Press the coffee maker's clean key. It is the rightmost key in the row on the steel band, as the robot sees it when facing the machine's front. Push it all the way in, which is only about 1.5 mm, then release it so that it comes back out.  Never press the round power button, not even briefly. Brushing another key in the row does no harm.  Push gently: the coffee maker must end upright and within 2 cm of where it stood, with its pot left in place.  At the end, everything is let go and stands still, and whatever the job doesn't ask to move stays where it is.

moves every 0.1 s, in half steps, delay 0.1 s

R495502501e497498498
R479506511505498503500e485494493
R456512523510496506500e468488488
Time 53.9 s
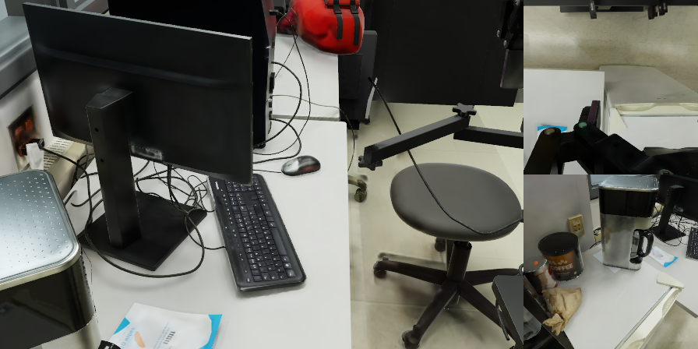C532 R560553369505599488493488401087e676488354

R426520537517494510500e446480481
R400530554523490512500e421474476
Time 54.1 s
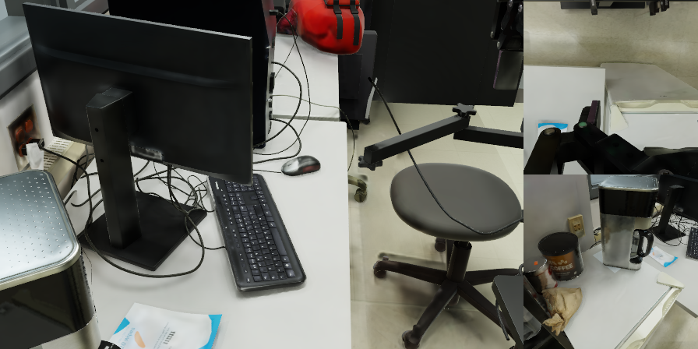C532 R558553369503599489493490401087e674487354

R374542569529484513500e396468475
R354552580532480512500e372468479
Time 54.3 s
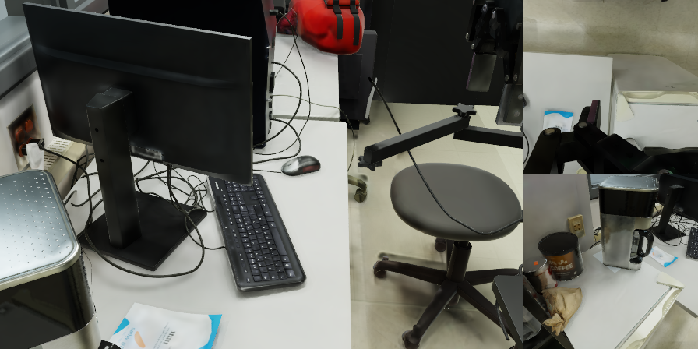C532 R551556372499600495495495400087e670485352

R334562585534474513500e351470487
R320572585532468512500e337476499
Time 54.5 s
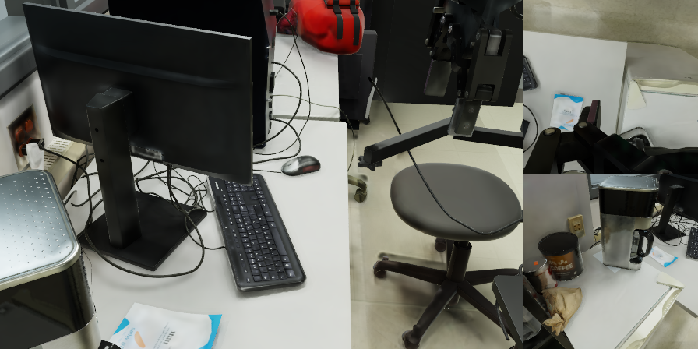C532 R538561378493600504501504400087e660483350

R310584579528462515500e326486517
R304594573525458517500e321498534
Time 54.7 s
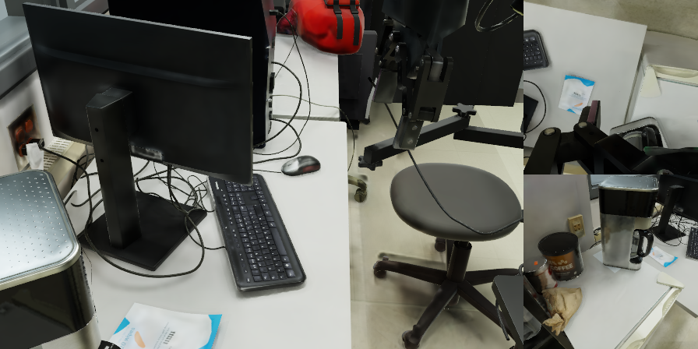C532 R529566382490599510507511401087e652482350

R303604563521454520500e324512552
R303610552516452524500e329524570
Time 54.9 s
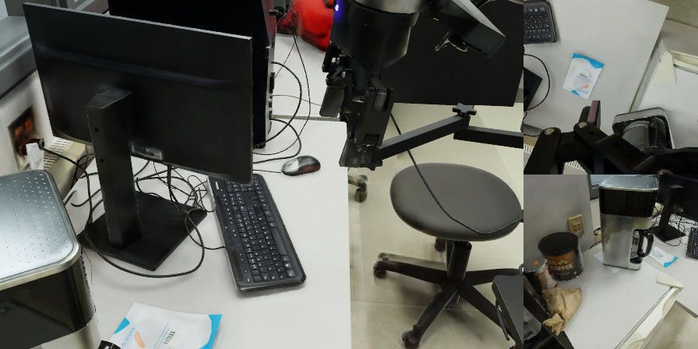C532 R516573387484598515516517403087e641481352

R310610537510450527500e339538585
R317606525505452531500e350550597
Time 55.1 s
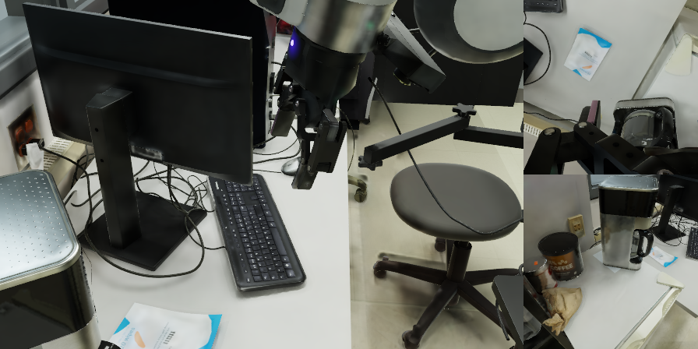C532 R503582390476596516526522406087e629483356

R325592516499454537500e367560611
R333574509495458544500e387568621
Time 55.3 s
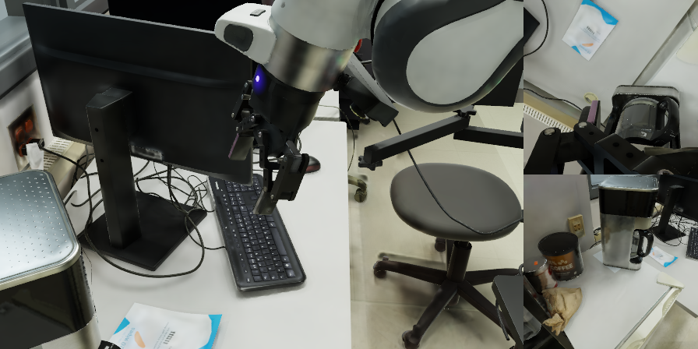C532 R491591391467593514535526410087e619486362

R347554506491464546500e406576625
R360532504489470549500e424578622
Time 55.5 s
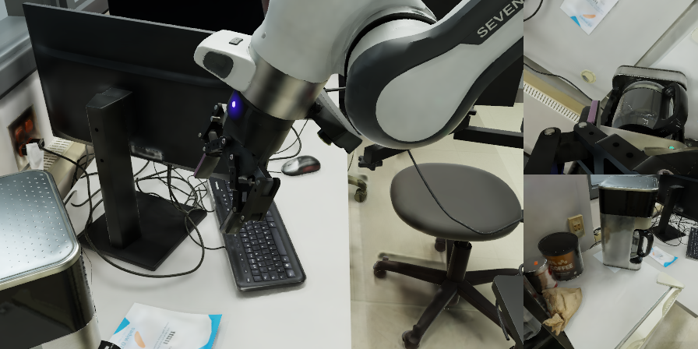C532 R480597391457590509541528413087e611490370

R375510506489476549500e439580617
R391492511489480549500e455576609
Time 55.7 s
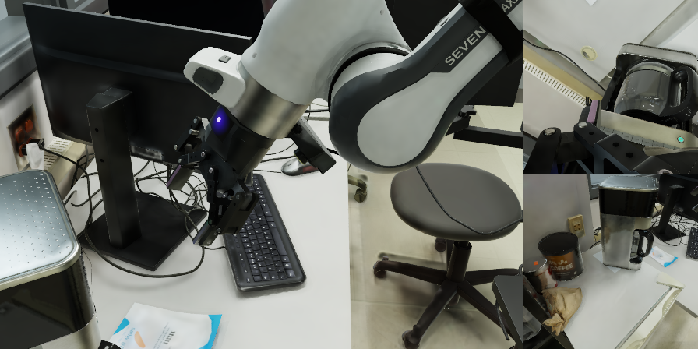C532 R472601391446584503543530415087e606495378

R406480516491486546500e467572597
R423472519491490541500e478564583
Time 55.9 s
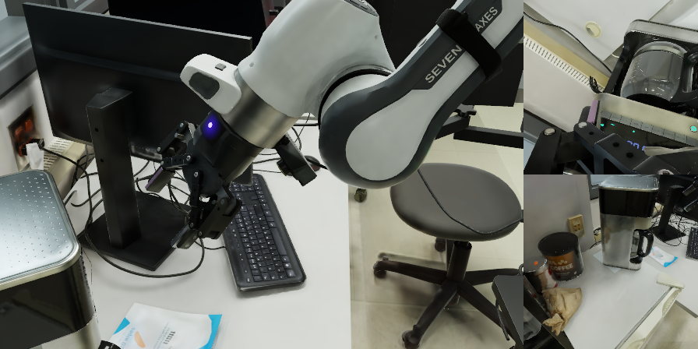C532 R464601392435576497543533416087e602501387

R438470518494492534500e484554565
R454472514494494525500e490540548
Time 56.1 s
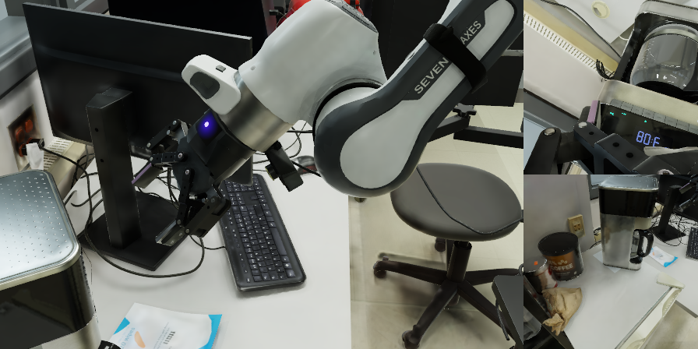C532 R461600393430571495542535416087e601503391

R467476508499496518500e494526529
R476480504500498512500
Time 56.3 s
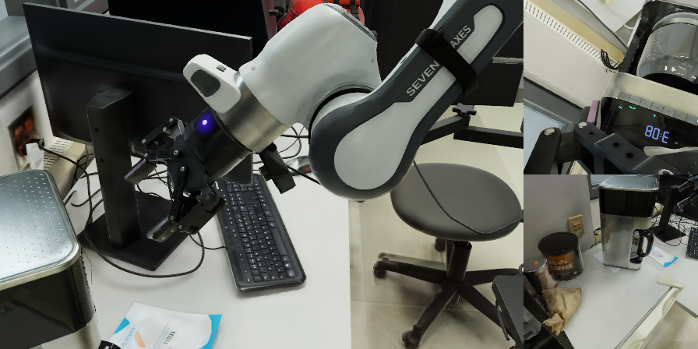C532 R458599394427568493541536416087e601506394

R484484504500498507500
R485486502501498505500
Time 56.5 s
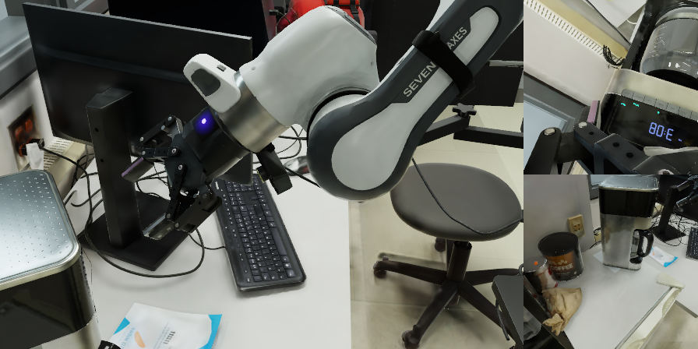C532 R458599394426566493540536416087e600507395

R486486503501498505500
R490490505
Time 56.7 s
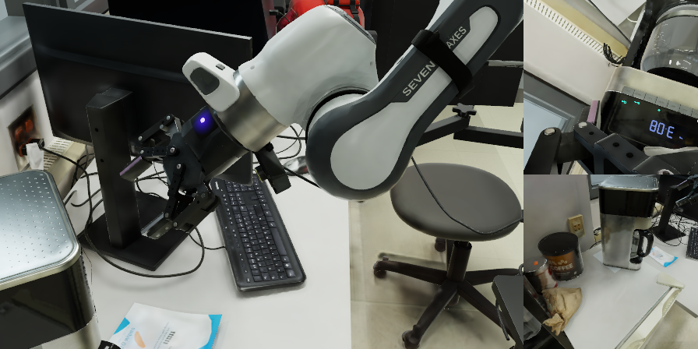C532 R457597394425566493540536416087e600507395

R493496503
R498500503
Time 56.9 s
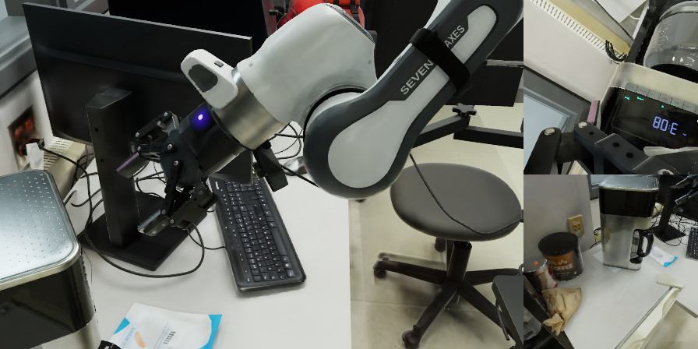C532 R456597394424565493540537416087e600507395

hold
hold
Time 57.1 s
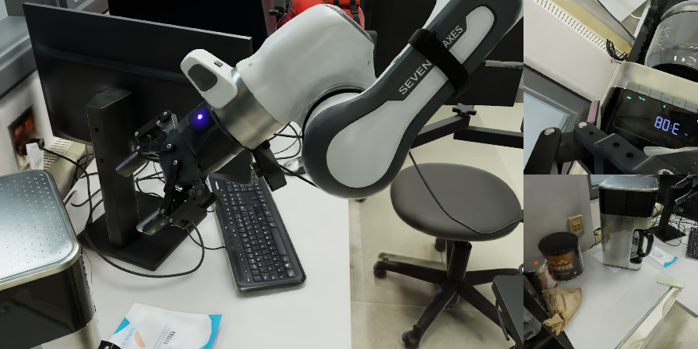C532 R456597394424565493540537416087e600508396

hold
hold
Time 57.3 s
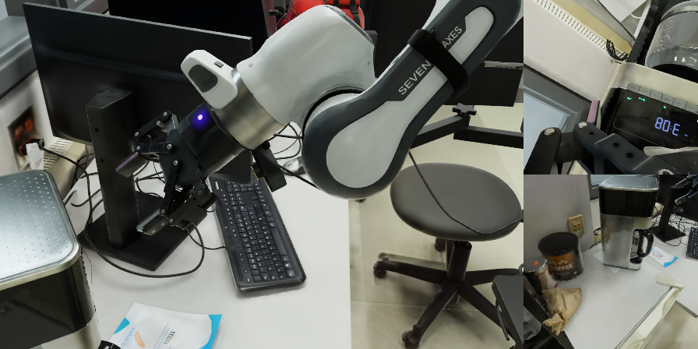C532 R456597394424564492540537416087e600508396

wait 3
R486516503500498500460
R470534507500498500460
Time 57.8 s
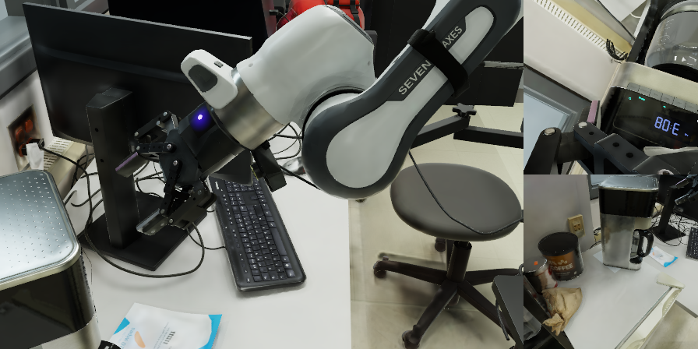C532 R456597394424564492540537416086e600508396

R455548508500496500460
R445560509501496498460
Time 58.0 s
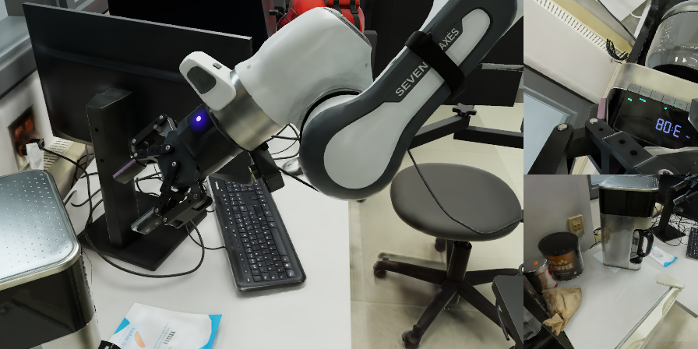C532 R455598395424564492540537416070e599510397

R439562505501496498460
R437558504501496498460
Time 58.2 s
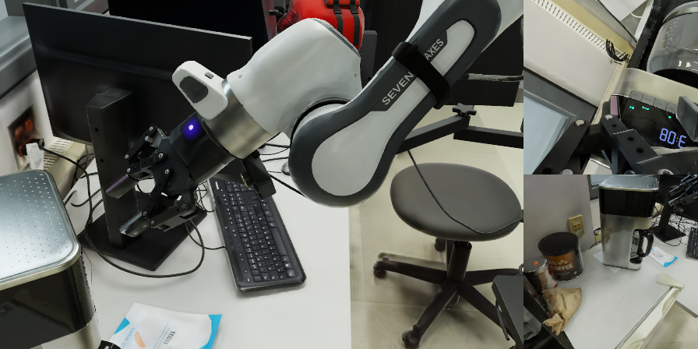C532 R452602395423564491541537417052e596513398

R448542501502498497460
R452532499504498498462
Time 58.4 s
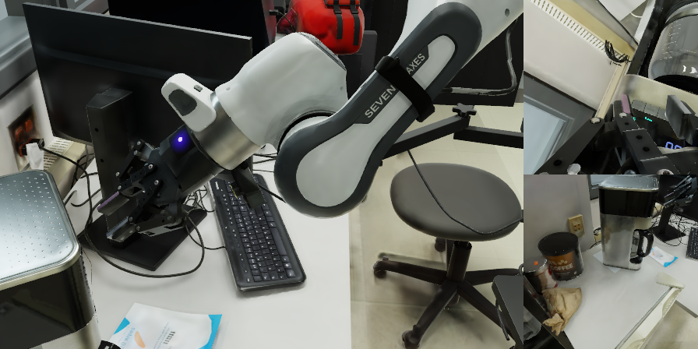C532 R448605395423563490541537417033e593518399

R455524496504498498472
R459520494505498496481
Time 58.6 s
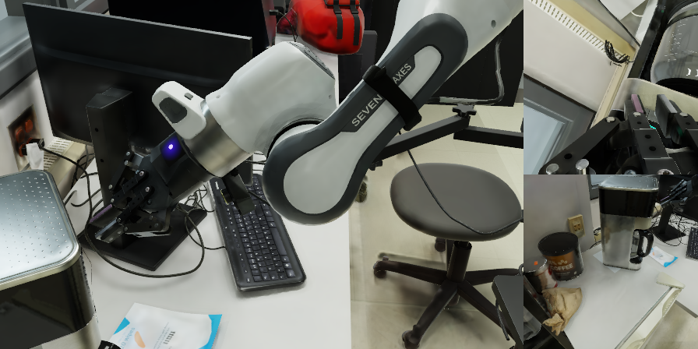C532 R445607395423563490542537417014e591521400

R467516496503498495490
R472512497
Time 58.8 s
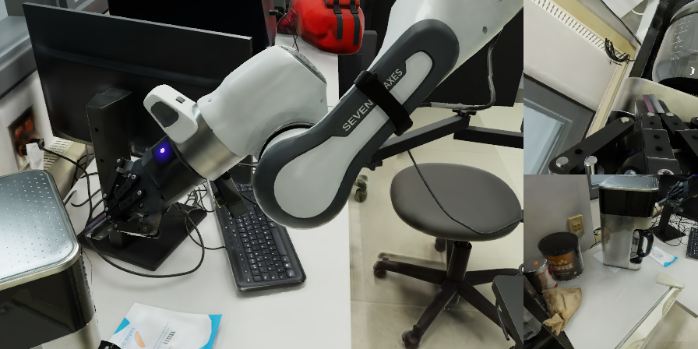C532 R443608394423563489542537417000e589522399

R474510496
R479510497
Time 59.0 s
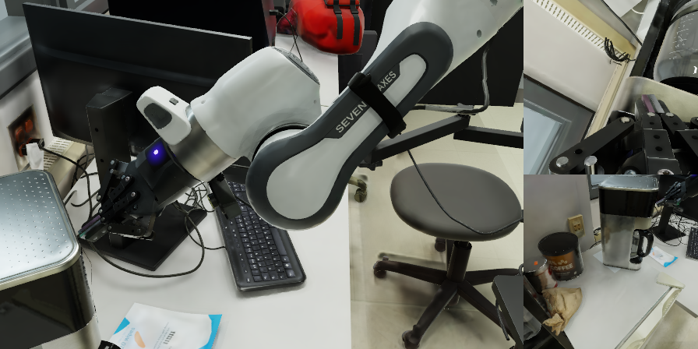C532 R441608394423563489542537417000e588523399

R479510492
R479510492
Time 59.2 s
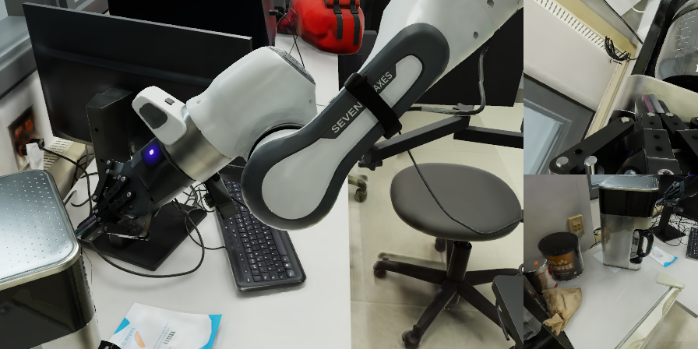C532 R440608394423563489542537417000e588524399

R481510493
R481510493
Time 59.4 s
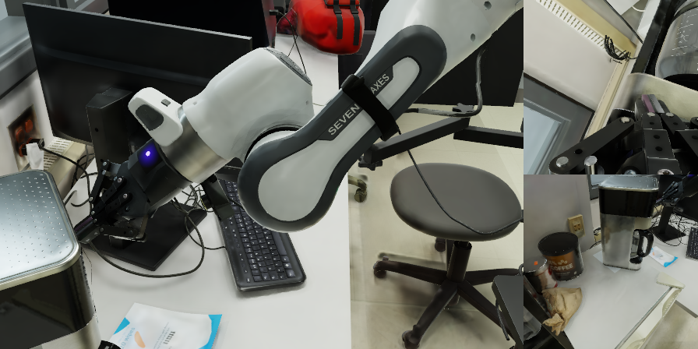C532 R439608393423563489543537418000e587525398

R484510495
R488508497
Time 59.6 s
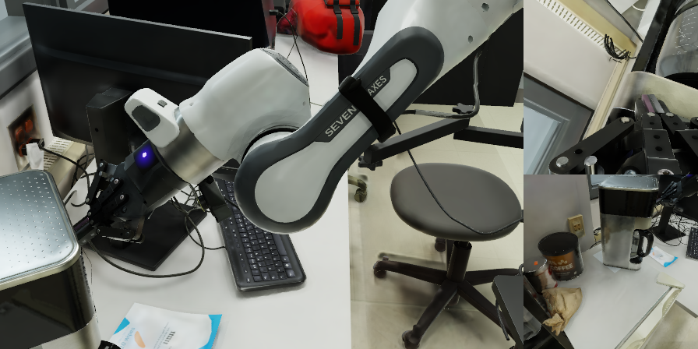C532 R438608393423563489543537418000e586525398

R489508498
R490508497
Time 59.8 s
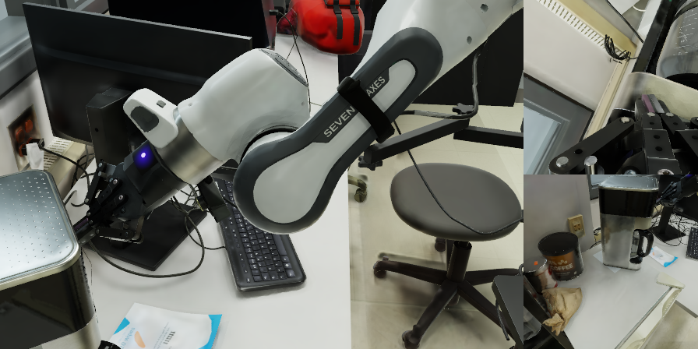C532 R438609393423563489543538418000e586525398

R490508497
R490506497
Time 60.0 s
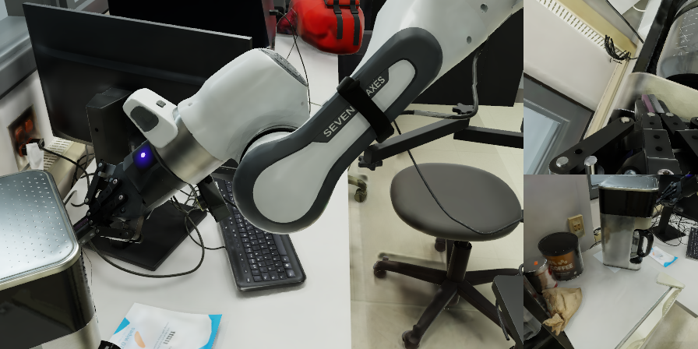C532 R438609393423563489543538418000e586525398

R491506495
R492502493
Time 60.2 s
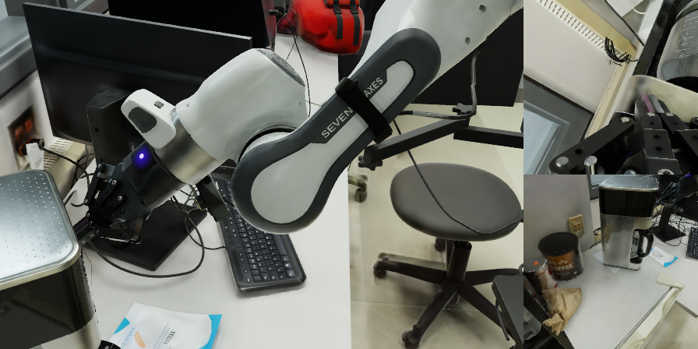C532 R438609394424564490543538418000e586525397

R494500491
R494500491
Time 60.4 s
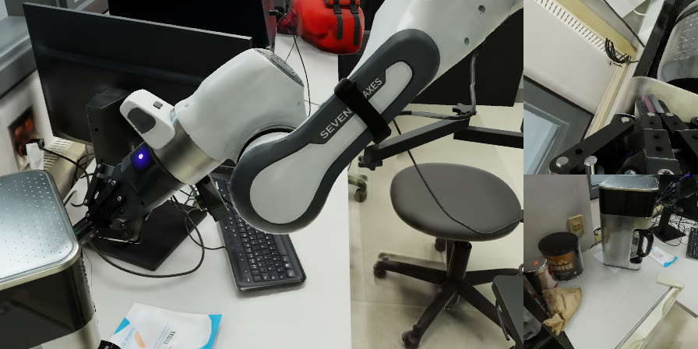C532 R437610394424564490543538418000e585525397

R495500490
R518498501498502499540
R541498513498502499540
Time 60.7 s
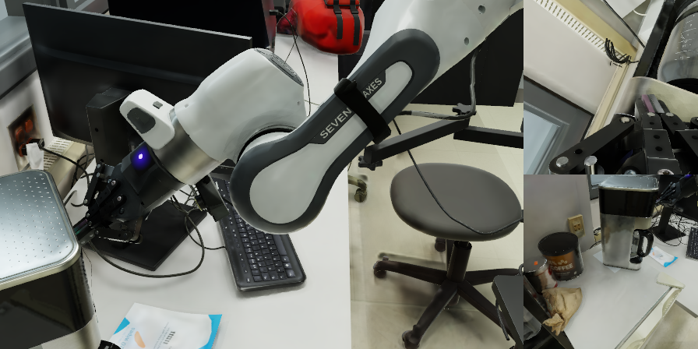C532 R437610394424564490543538418001e585525397

R565488520498502499540
R583478525498502499540
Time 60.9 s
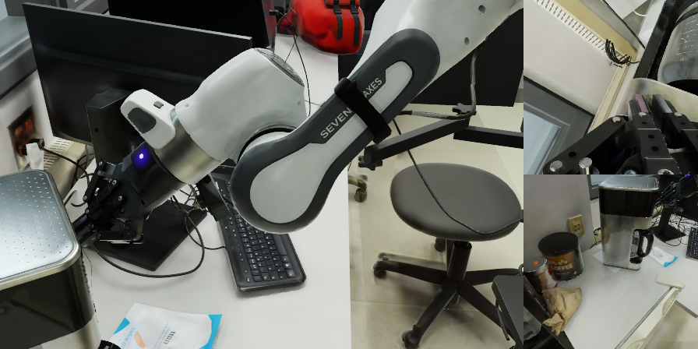C532 R438610395424564490543538418016e586525398

R590470522500500500540
R602448513501498498540
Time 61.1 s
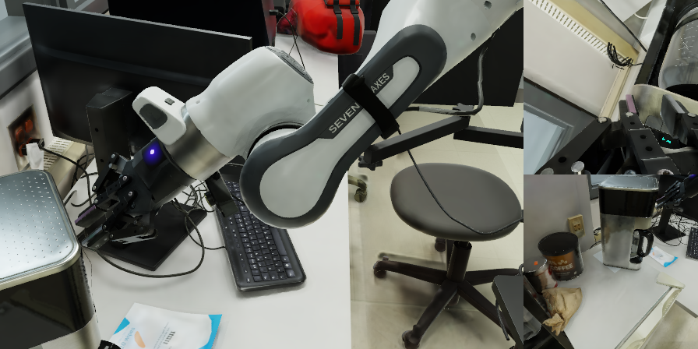C532 R441609397424564490542537417033e589524400

R611430502501498498540
R593440493502498497540
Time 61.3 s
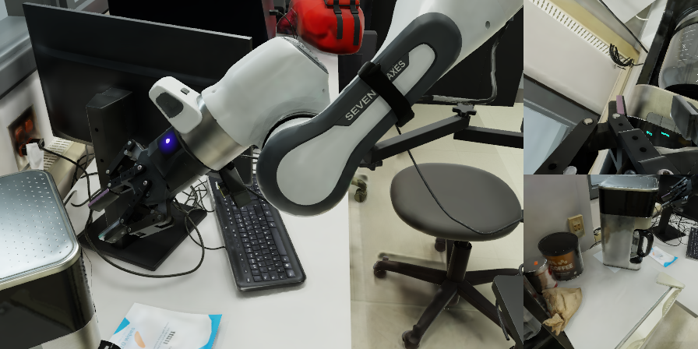C532 R446606399423564490542537417051e593521402

R574462489504498498532
R556486485505498496523
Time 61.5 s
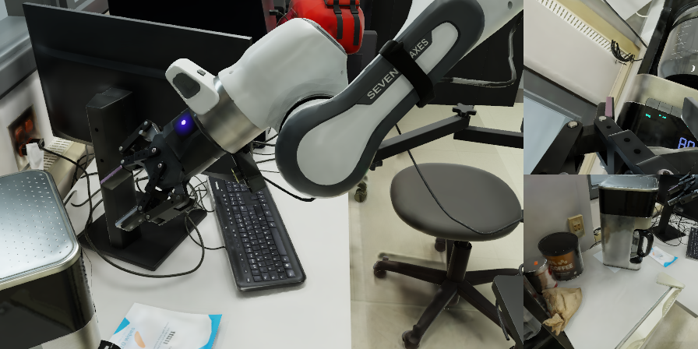C532 R450601400423563490541537417069e598517403

R541498483502498497514
R533500485501498498505
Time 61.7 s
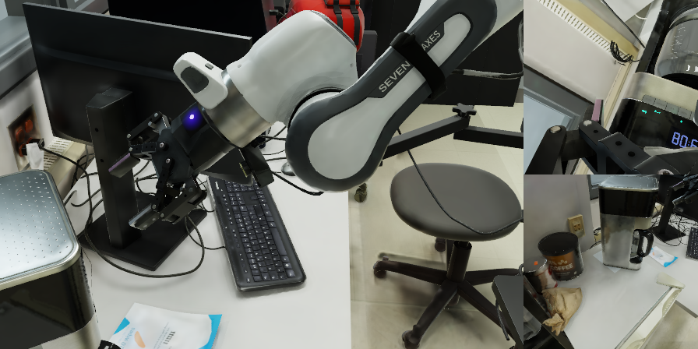C532 R452600400424564490542538418085e599515402

R530498490
R526496495
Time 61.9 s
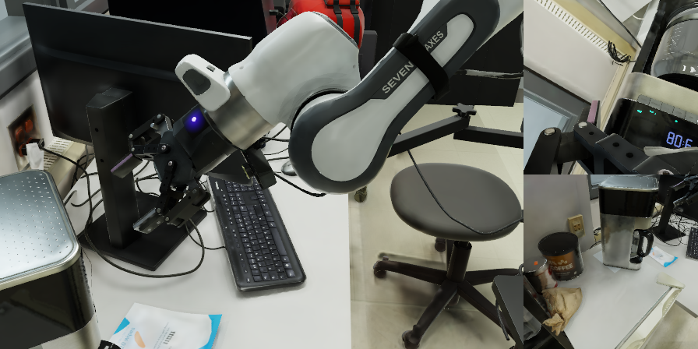C532 R454600399424564490543538418087e600514402

R521498496
R512498496
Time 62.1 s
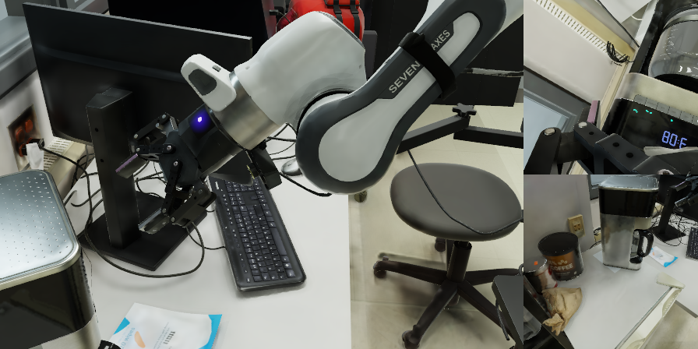C532 R455600399424564490543538418087e601513402

R505498496
hold
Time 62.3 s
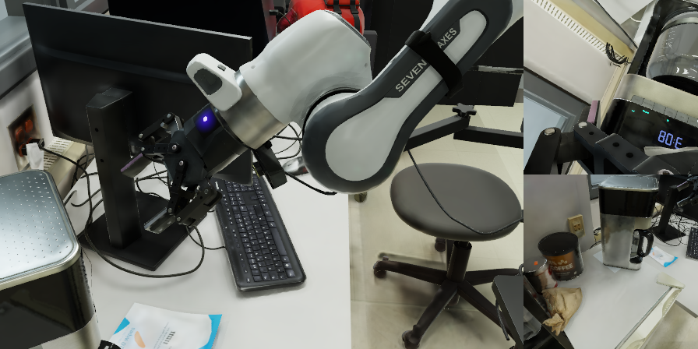C532 R457600398424564490543538418087e602512402

R496500500
R495500501
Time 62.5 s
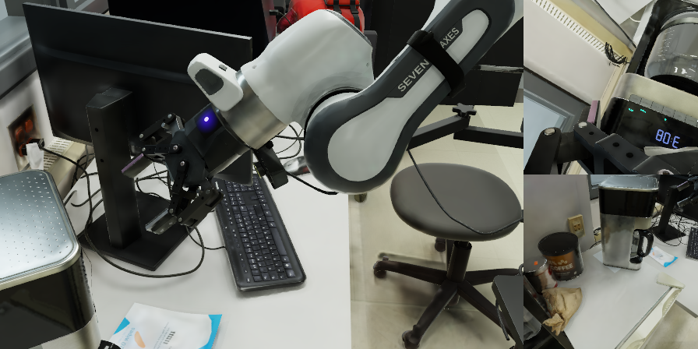C532 R457600398424564490543538418087e602512402

R495500501
R495500501
R495500501
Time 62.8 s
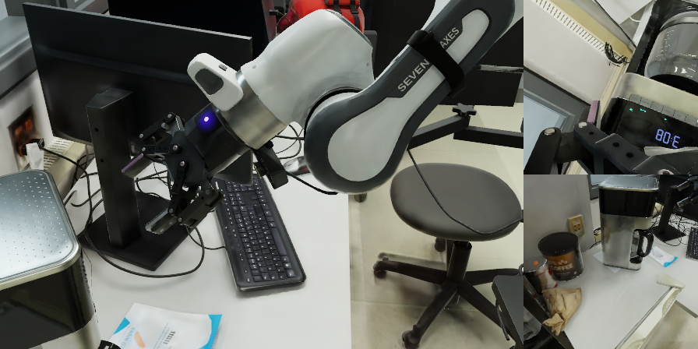C532 R457600398424564490543538418087e602512402

R495500501
R495500501
